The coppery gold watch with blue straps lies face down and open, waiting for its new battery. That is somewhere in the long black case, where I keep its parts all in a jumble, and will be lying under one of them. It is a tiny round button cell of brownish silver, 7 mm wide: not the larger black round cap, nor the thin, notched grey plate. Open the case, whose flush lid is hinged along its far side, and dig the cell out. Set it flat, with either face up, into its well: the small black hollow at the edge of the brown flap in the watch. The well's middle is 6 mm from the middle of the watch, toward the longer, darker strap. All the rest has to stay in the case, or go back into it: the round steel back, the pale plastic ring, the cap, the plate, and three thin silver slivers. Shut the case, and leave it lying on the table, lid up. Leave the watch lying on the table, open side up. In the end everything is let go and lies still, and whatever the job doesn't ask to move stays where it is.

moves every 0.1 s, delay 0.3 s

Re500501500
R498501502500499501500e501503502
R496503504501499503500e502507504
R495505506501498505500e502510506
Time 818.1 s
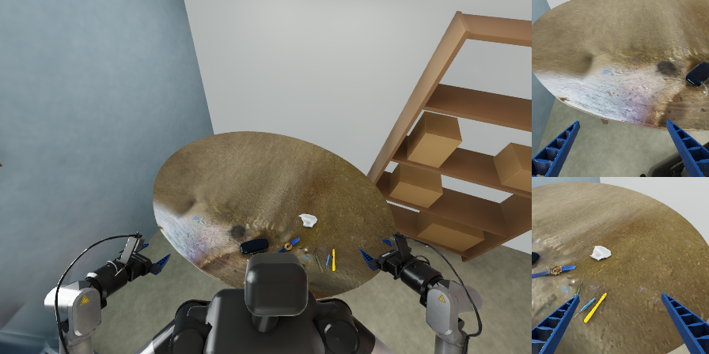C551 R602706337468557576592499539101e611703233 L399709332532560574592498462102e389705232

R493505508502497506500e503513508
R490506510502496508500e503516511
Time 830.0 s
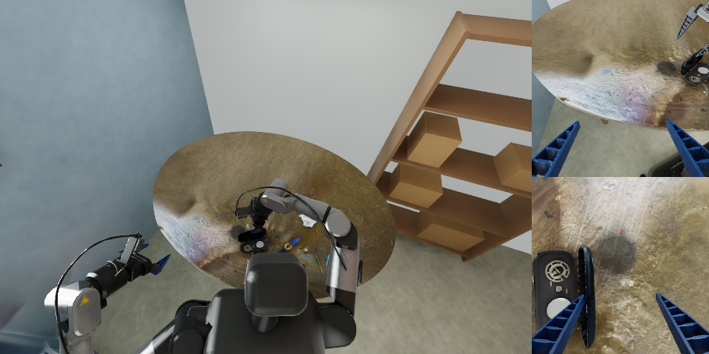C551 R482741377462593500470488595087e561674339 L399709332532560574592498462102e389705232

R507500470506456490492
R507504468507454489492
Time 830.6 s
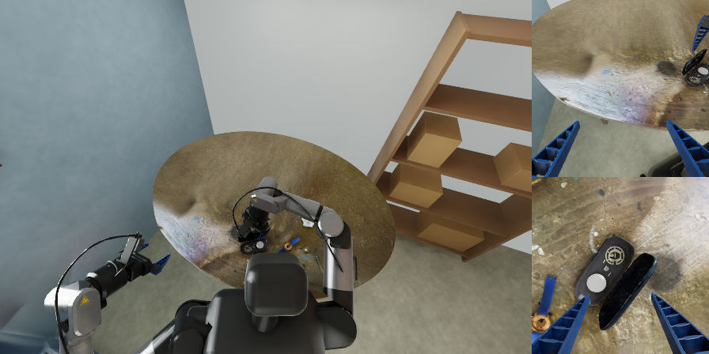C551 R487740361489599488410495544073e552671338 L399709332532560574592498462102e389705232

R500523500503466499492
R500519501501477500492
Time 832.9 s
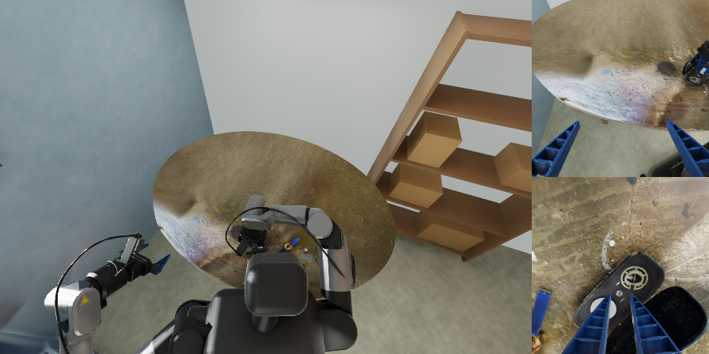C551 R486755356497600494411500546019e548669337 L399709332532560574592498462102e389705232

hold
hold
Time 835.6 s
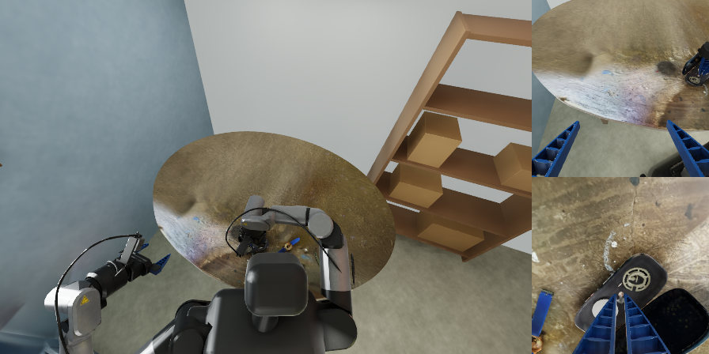C551 R487756355497600494411500546009e548670337 L399709332532560574592498462102e389705232

hold
hold
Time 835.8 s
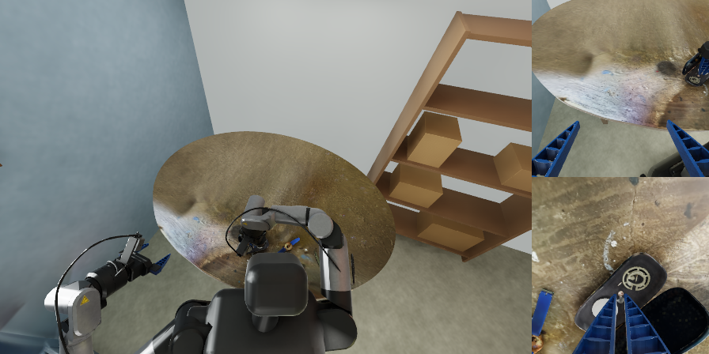C551 R487755355497600494411500546009e549670337 L399709332532560574592498462102e389705232

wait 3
R507500503
R514500505
R518503506
R518505506
R511507503
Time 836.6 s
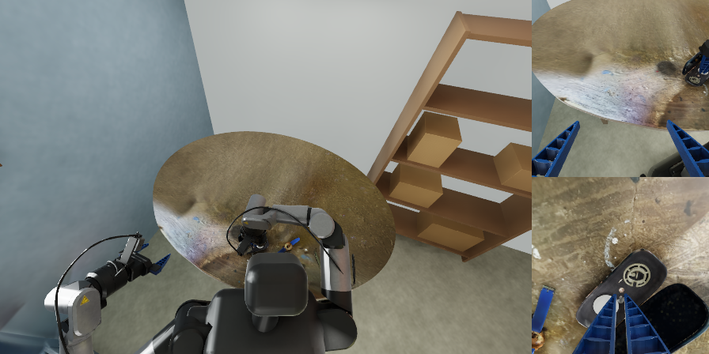C551 R489754356497600494411500546009e551670337 L399709332532560574592498462102e389705232

R505509501
R502507499
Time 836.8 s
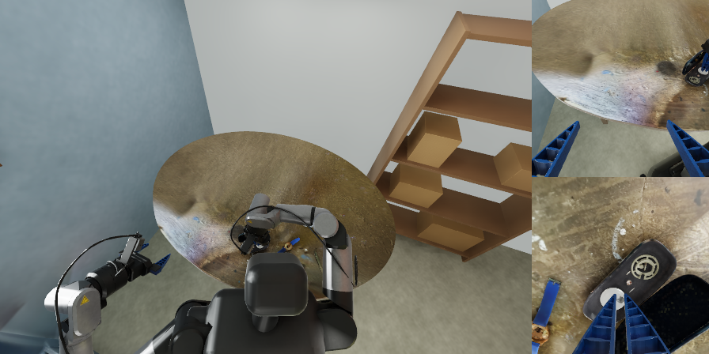C551 R493755358497600494411500546009e554670337 L399709332532560574592498462102e389705232

R501504499
R500502500500500500506
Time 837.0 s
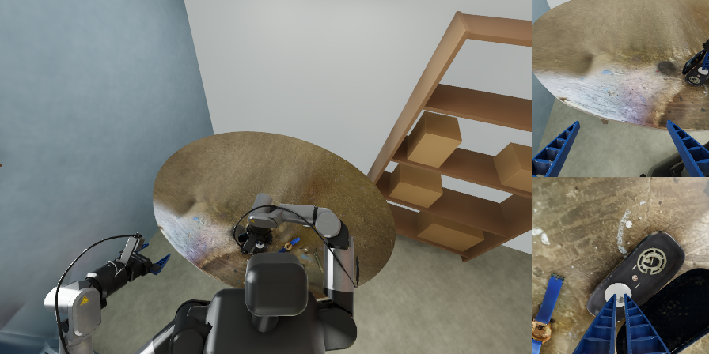C551 R494757358497600494411500546009e554670338 L399709332532560574592498462102e389705232

R501502500500500500506
hold
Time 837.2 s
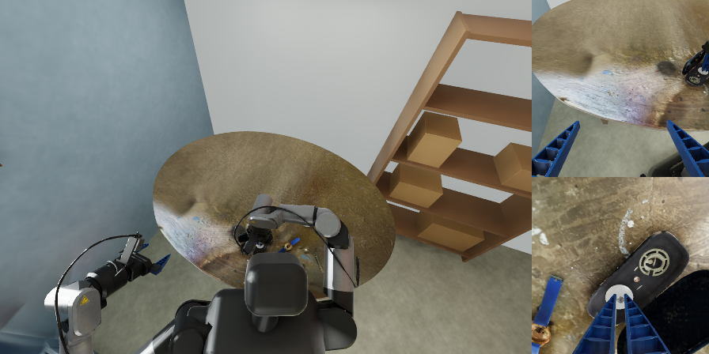C551 R494757358497600494411500546009e554670338 L399709332532560574592498462102e389705232

hold
hold
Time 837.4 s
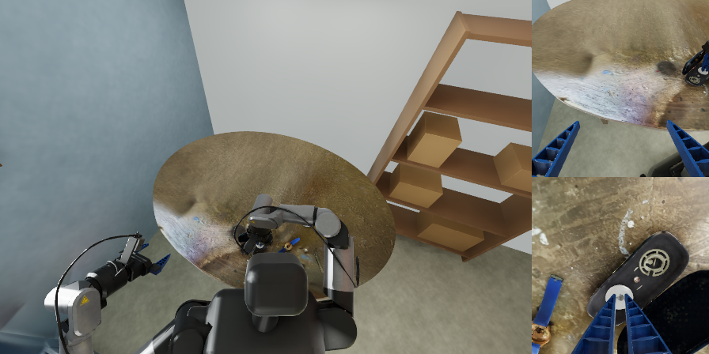C551 R494757358497600494411500546014e555670338 L399709332532560574592498462102e389705232

hold
R498496500
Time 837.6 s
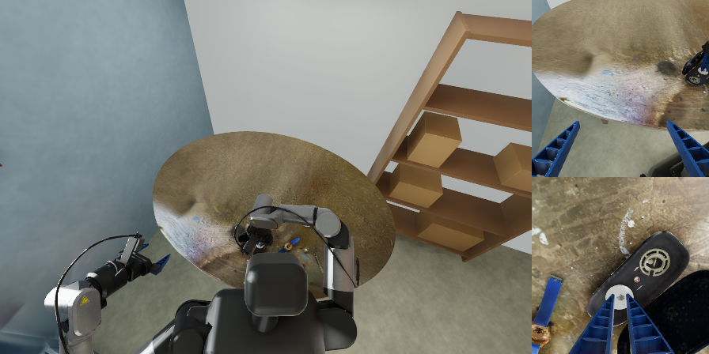C551 R494757358497600494411500546014e555671338 L399709332532560574592498462102e389705232

R497491499
R487493496
R479497493
R481499493
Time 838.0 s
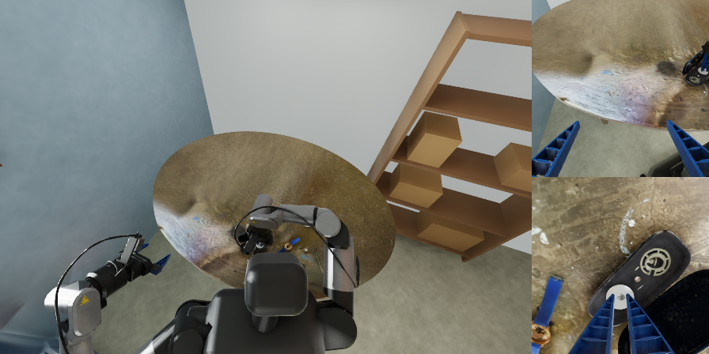C551 R493756358497600494411500547014e554670338 L399709332532560574592498462102e389705232

R487499495
R494499498
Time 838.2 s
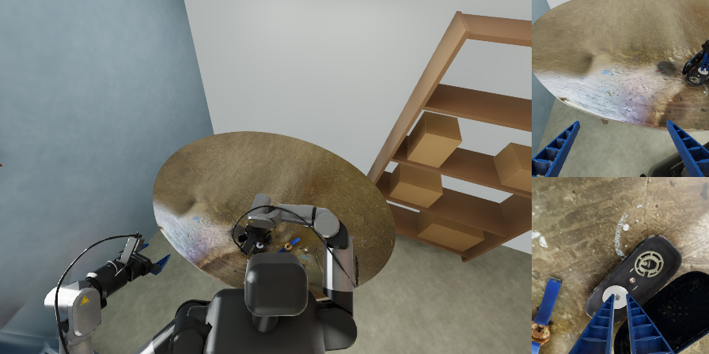C551 R489756356497600494411500546014e551670337 L399709332532560574592498462102e389705232

R497499498
R499498499
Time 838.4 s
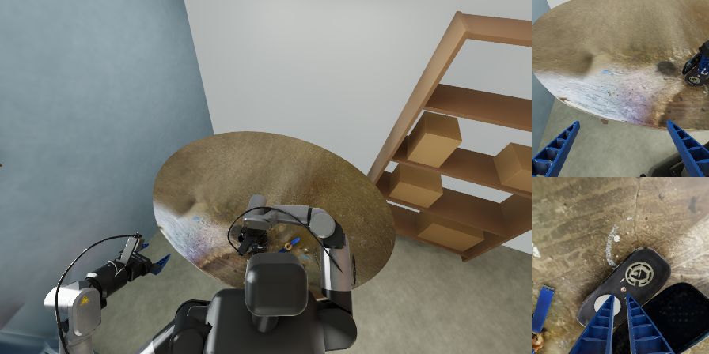C551 R487756356497600494411500546014e549670337 L399709332532560574592498462102e389705232

R499499499
hold
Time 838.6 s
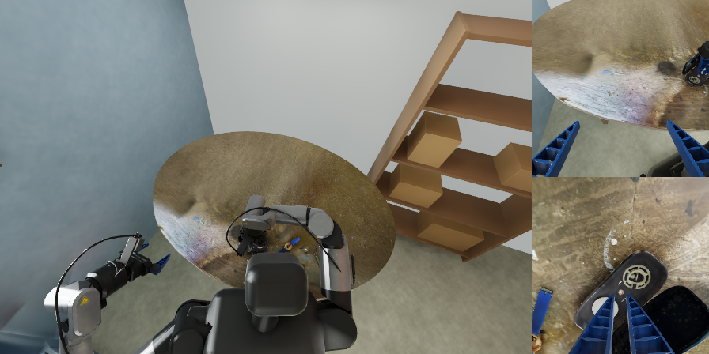C551 R487756356497600494411500546014e548670337 L399709332532560574592498462102e389705232

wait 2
R499503499
R500507499
R500510500
R501511500
R501508500
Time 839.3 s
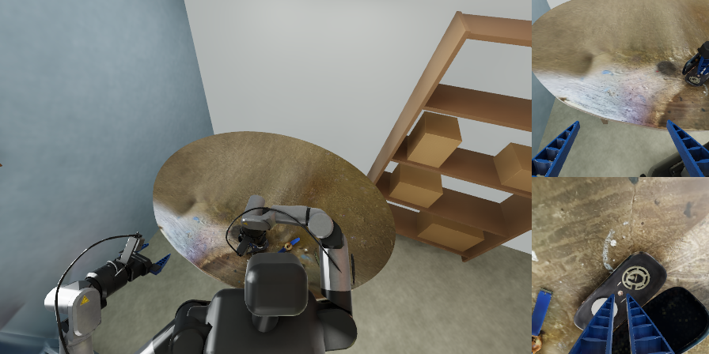C551 R486757355497600494411500546014e548671338 L399709332532560574592498462102e389705232

R501506500
R500504500
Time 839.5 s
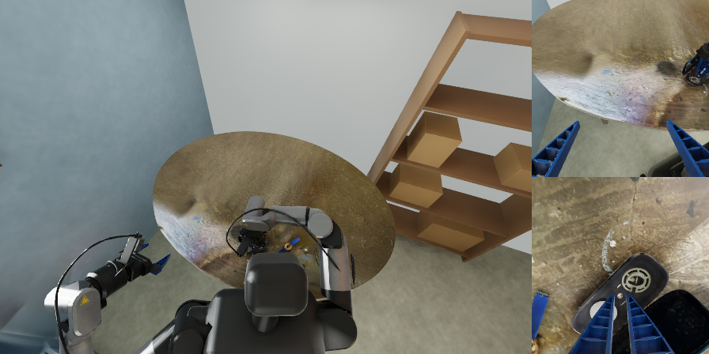C551 R486758356497600494411500546014e548671338 L399709332532560574592498462102e389705232

R500503500
R501502500500500500495
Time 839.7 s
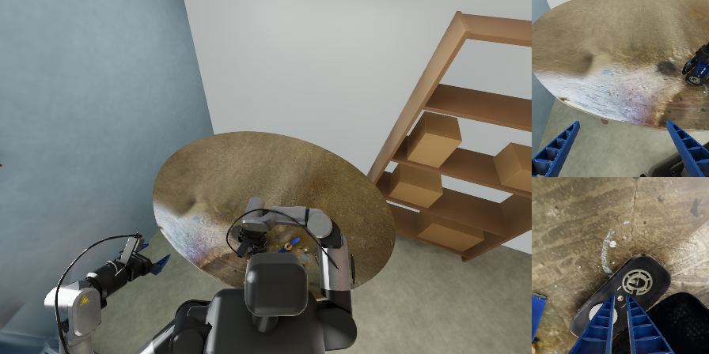C551 R487759356497600494411500546014e548672338 L399709332532560574592498462102e389705232

R501502500500500500495
R501501501500500500495
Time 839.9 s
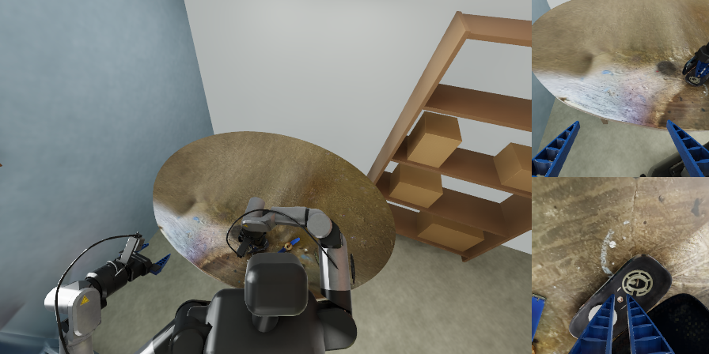C551 R486759355497600494411500546013e548672338 L399709332532560574592498462102e389705232

R501501501500500500495
R501501501500500500495
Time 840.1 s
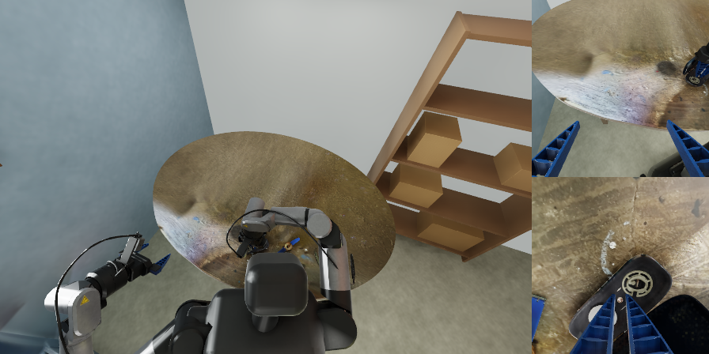C551 R486759355497600494411500546009e548672338 L399709332532560574592498462102e389705232

R501501501500500500495
hold
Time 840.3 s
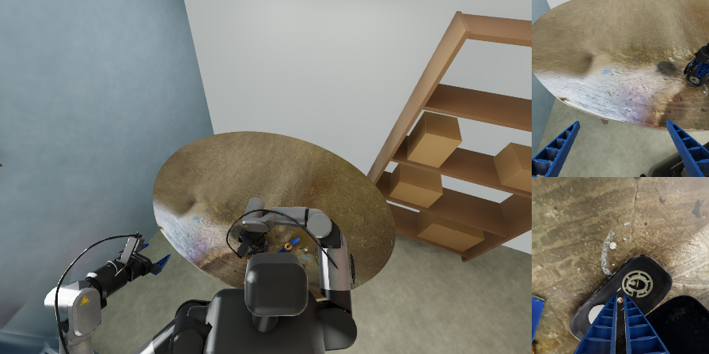C551 R486759355497600494411500546005e548672338 L399709332532560574592498462102e389705232

hold
R501498501500500500509
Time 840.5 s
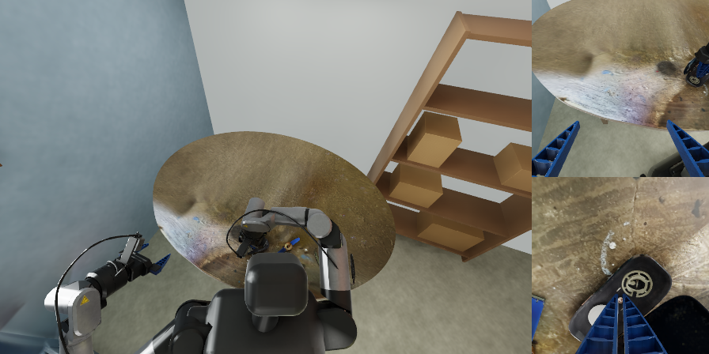C551 R486759355497600494411500546005e548672338 L399709332532560574592498462102e389705232

R501496501
R500490500
R499485500
R498486501
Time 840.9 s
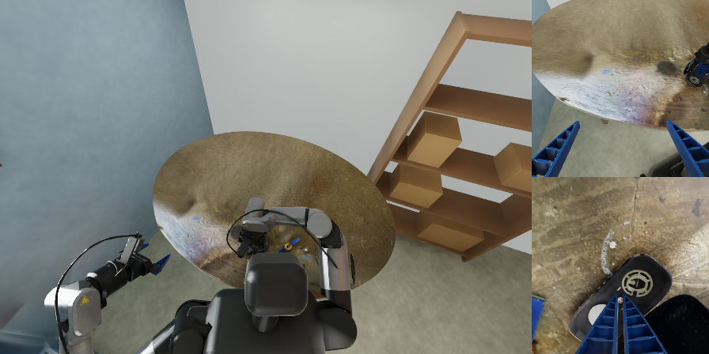C551 R487759355497600494411500546005e548672338 L399709332532560574592498462102e389705232

R499490501
R499494500
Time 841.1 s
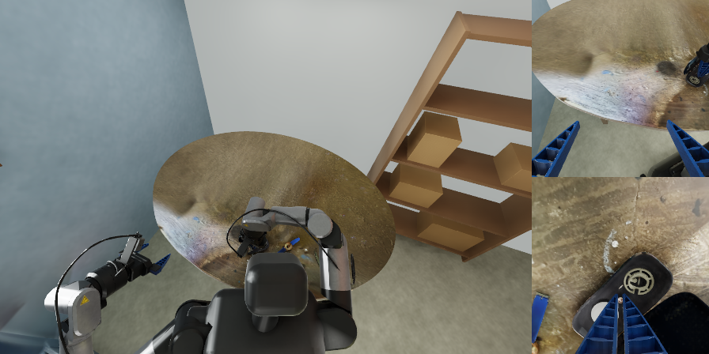C551 R487757355497600493411500546005e548671338 L399709332532560574592498462102e389705232

R499496500
R499497500
